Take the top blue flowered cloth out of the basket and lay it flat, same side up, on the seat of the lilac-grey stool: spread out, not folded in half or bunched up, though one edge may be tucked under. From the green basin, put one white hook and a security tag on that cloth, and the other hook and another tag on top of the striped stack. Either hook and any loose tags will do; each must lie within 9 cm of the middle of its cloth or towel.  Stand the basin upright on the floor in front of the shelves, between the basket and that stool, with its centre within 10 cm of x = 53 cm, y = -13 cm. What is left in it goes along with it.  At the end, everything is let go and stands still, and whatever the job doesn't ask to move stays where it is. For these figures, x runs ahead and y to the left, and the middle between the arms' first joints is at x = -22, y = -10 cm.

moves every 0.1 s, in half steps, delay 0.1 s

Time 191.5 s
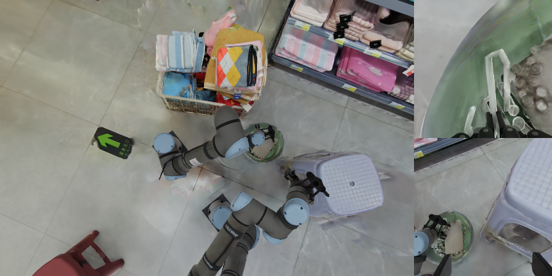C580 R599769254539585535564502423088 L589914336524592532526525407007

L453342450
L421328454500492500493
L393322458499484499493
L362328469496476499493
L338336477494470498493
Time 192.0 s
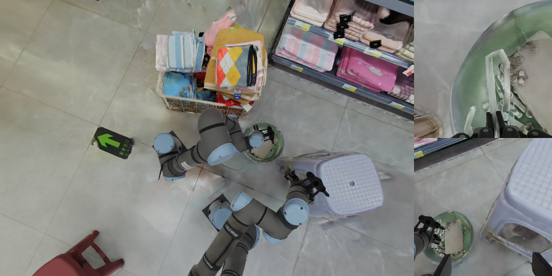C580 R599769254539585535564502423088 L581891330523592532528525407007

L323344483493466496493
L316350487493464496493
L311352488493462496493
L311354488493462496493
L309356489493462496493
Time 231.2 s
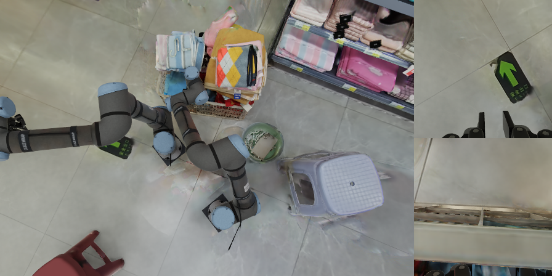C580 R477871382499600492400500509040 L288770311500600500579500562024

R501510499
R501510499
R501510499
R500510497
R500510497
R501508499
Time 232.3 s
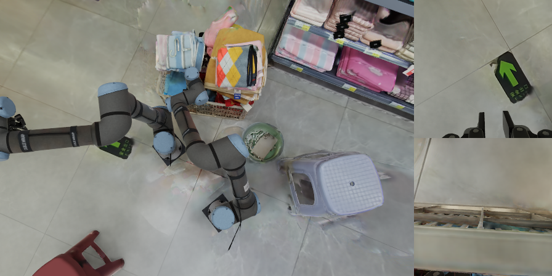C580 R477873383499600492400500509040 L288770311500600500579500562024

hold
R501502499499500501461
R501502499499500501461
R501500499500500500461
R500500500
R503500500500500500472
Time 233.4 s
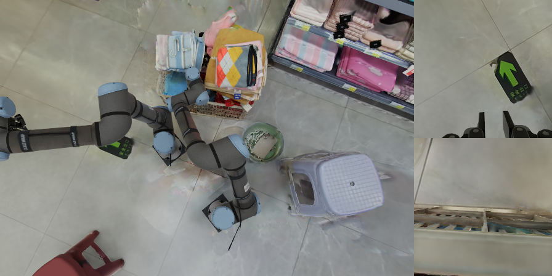C580 R478873382499600492400500509009 L288770311500600500579500562024

R499494499
R499494499
R499494499
R497494500
R497494500
R497496500
R497496500
R497496500
R497496500
R497496500
R497496500
R492480503
R483466507
R471432515
R456400523
R449366524501494501492
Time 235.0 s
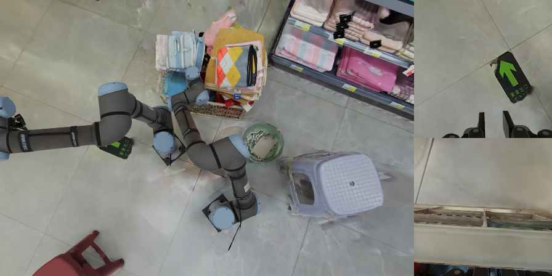C580 R478870382499600491400500509009 L288770311500600500579500562024

R452342524501488501492
R460322521501482501492
R465312515500478503492
R475296507501480501492
R480284501504486501492
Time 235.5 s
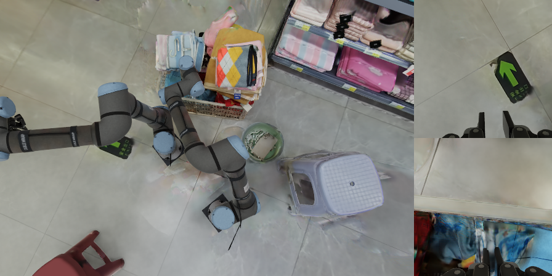C580 R472851385499600491400499504009 L288770311500600500579500562024

R487272494507490501492
R491262489508494499492
R495256485511498499492
R496252483511498499492
R499254477511500499492
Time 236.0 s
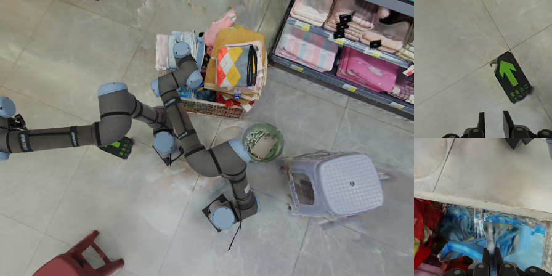C580 R470815385499600493400499498009 L288770311500600500579500562024

R501254472511500499492
R504290435506498500492
R509328399501498499492
R513402352491496498492
R519456319486494498492
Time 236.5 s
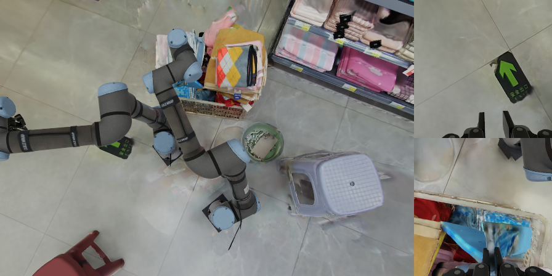C580 R470783378500600496400500497009 L288770311500600500579500562024

R533516300480492498492
R547556293474492499492
R571586304470486498492
R593604316464480495492
R614618334460476494492
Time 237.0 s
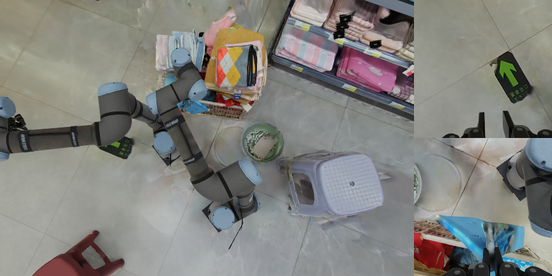C580 R476785350502599485400500493009 L288770311500600500579500562024

R632626350458474493492
R644622358457472494492
R653618360456470493492
R663602358458470493492
R670588356460470491492
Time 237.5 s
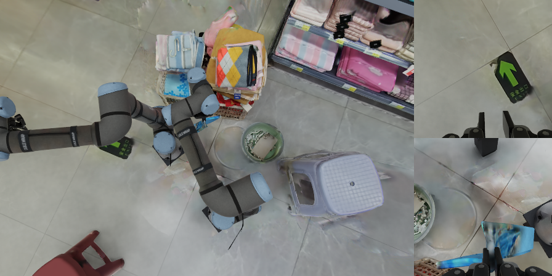C580 R496804327509593464402501479009 L288770311500600500579500562024

R676566352464472489492
R681548350467472489492
R683530350468474488492
R685518348470474489492
R685506345471474488492
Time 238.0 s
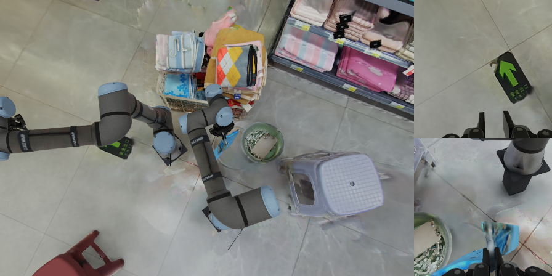C580 R520814307519584450406501466009 L288770311500600500579500562024

R685496345471474488492
R680482341472472486492
R677470339474468487492
R670454335477462487492
R665442334481458488492
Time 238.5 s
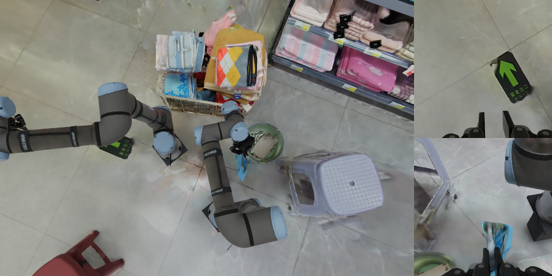C580 R550813281533573440413500452009 L288770311500600500579500562024

R655426333484454488492
R650416333487450488492
R639412340488452489492
R629412347488452489492
R603426377491462492492
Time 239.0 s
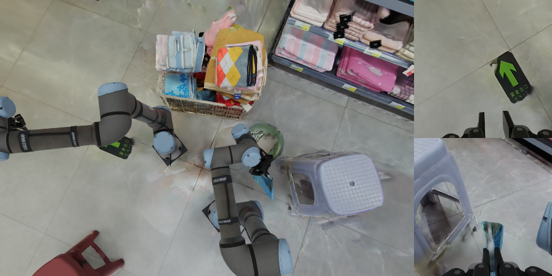C580 R574802256551565444426500432009 L288770311500600500579500562024

R580440403494470492492
R553460437497480495492
R530476463498488496492
R517488481500494497492
R508494491
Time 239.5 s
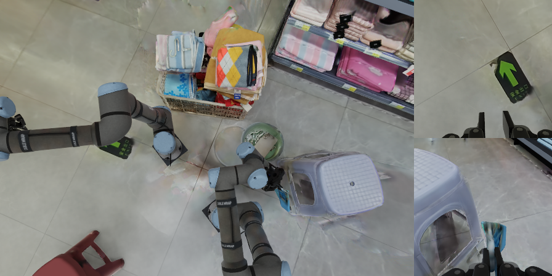C580 R585794242561562450437499422009 L288770311500600500579500562024

R504496496
hold
hold
hold
hold
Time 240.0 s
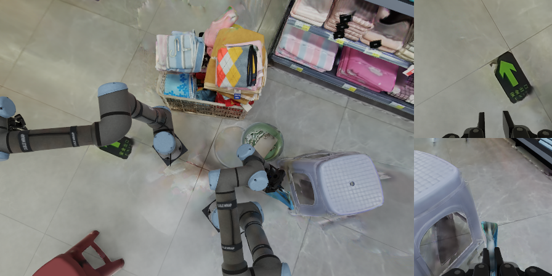C580 R586793241562561451438500422009 L288770311500600500579500562024

hold
hold
hold
hold
hold
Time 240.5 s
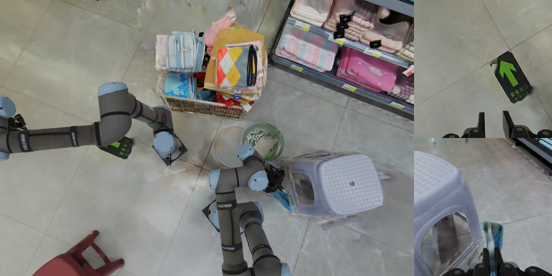C580 R586793241562561451438500422009 L288770311500600500579500562024

hold
hold
hold
hold
hold
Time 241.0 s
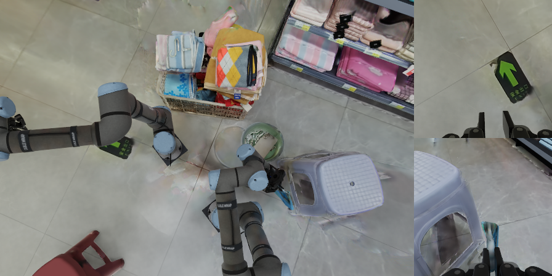C580 R586793241562561451438500422009 L288770311500600500579500562024

hold
hold
hold
hold
hold
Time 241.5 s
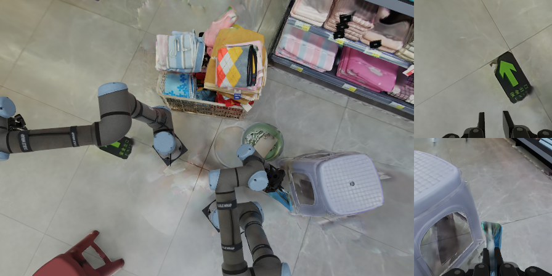C580 R586793241562561451438500422009 L288770311500600500579500562024

hold
hold
hold
hold
hold
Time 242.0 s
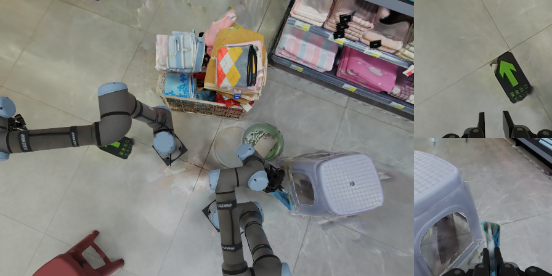C580 R586793241562561451438500422009 L288770311500600500579500562024

hold
hold
hold
hold
hold
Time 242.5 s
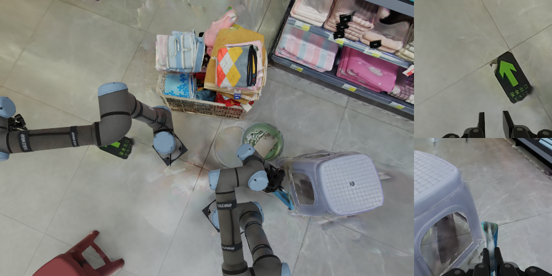C580 R586793241562561451438500422009 L288770311500600500579500562024

hold
hold
R509496490
R520490478
R548474446
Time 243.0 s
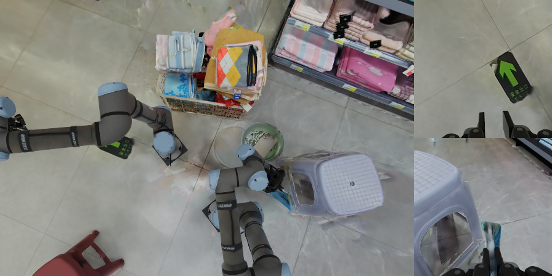C580 R586793241562561451438500422009 L288770311500600500579500562024

R573462415
R599446382
R617436358
R628428343
R636422334
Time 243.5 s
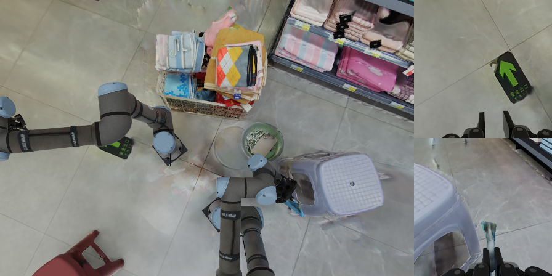C580 R596788230562561451438500422009 L288770311500600500579500562024

R641420331
R645418329
R657424361499496499492
R670430392499492499492
R676446455499484499492
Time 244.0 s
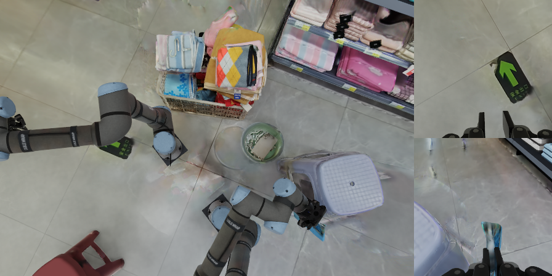C580 R617777207562562452438500421009 L288770311500600500579500562024

R678462507499478499492
R672476556500472500492
R666490590500470500492
R653502614502454513492
R641512627506440524492
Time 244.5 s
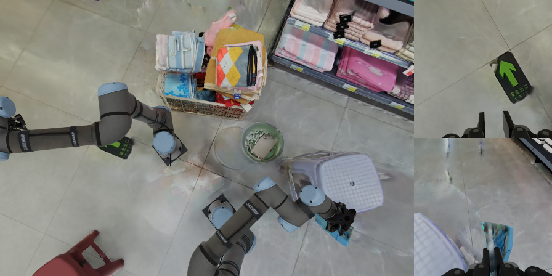C580 R643771206566562458447500415009 L288770311500600500579500562024

R629520635508424536492
R622526640511414542492
R615532642511412547492
R611536640511412547492
R603544634507428552492
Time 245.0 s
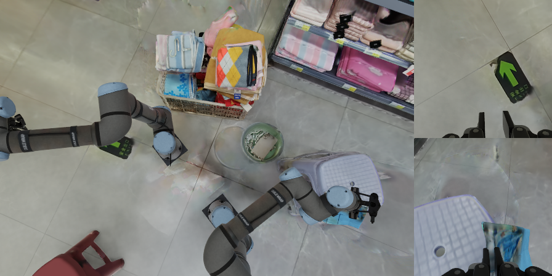C580 R664774228563576487484497401009 L288770311500600500579500562024

R597552629503444556492
R593562622500458561492
R588570618495466563492
R579574613494474561492
R572578606494478558492
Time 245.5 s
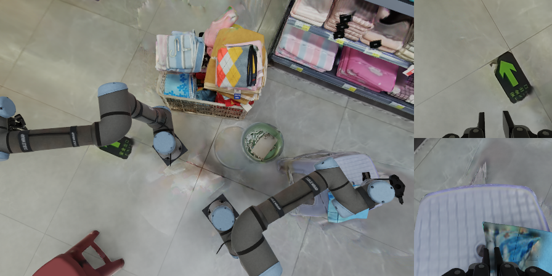C580 R679782247539592504514498401009 L288770311500600500579500562024

R560576598493484550492
R551576590493488544492
R544576587492492539492
R538576584492494536492
R530568575493496532492
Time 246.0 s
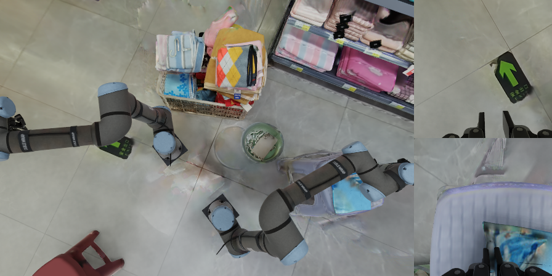C580 R689793262514599503522499403009 L288770311500600500579500562024

R525562565495498527492
R517544547496498520514
R510530531497500513505
R505518518499500507505
R502510510499500504505
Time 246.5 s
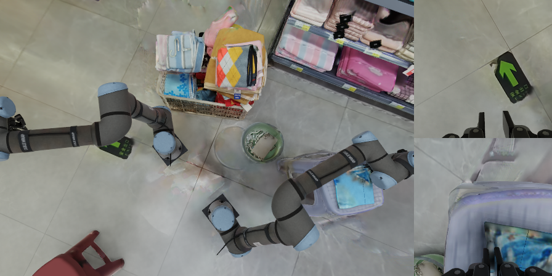C580 R692800270502600500524500403009 L288770311500600500579500562024

R500506506
R499504504
R499502504
hold
hold
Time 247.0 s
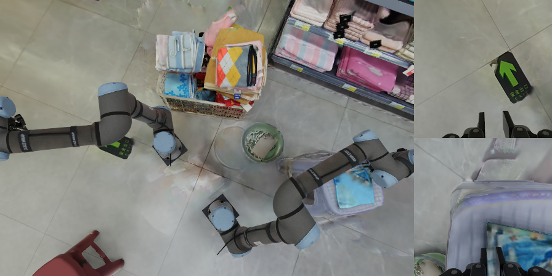C580 R692802271500600500524500403014 L288770311500600500579500562024

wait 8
R500484497
R501468499
R492430503
R485396508
R447404530504500498500
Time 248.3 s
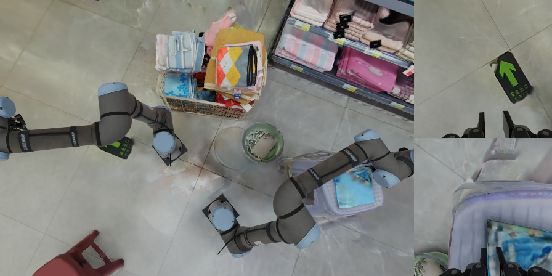C580 R692798271500600500524500403014 L288770311500600500579500562024

R410418551507498498500
R366454574511496496500
R336480590514496496500
R316508599514496496500
R304526604514496496500
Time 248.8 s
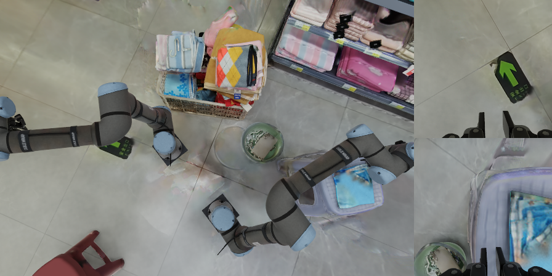C580 R678787279501600504525503403014 L288770311500600500579500562024

R301546602514496496500
R299562600514496496500
R305584594515494495500
R310602588515494495500
R318622579517494496500
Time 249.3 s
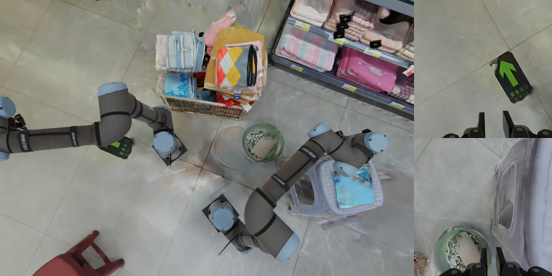C580 R649794295504599511527510404014 L288770311500600500579500562024

R324636572517494496500
R334650564517494496500
R339660558515496495500
R346670553514496496500
R352674550514496496500
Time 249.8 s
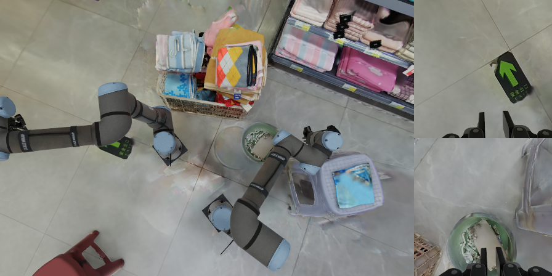C580 R625812305506598519530516406014 L288770311500600500579500562024

R355678546514496496500
R358680546515494495500
R360682544515494495500
R362684544517494496500
R367688542515494495500
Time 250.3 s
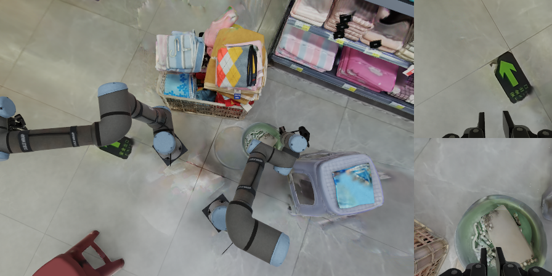C580 R601841314507596528534524409014 L288770311500600500579500562024

R371690543515496495500
R381694544514496496500
R389698544514496496500
R409706545511496496500
R425712549511496496500
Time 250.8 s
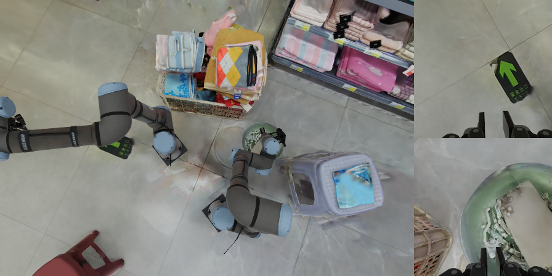C580 R582870322509593535536530412014 L288770311500600500579500562024

R452706551507498498500
R474698554
R489662546
R498626541
R500584527
